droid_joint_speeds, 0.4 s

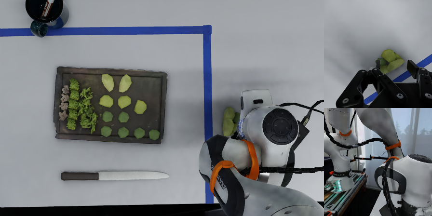R joints -42 28 9 -135 -15 163 -61, 431 -255 59, 0 0 -100, -65 76 0, 62. Camera 450 -32 1117, 7 -1 -100, -15 -99 0

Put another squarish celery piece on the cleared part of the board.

[-0.09, 0.02, 0.05, 0.04, -0.06, -0.05, -0.24, 0.32]
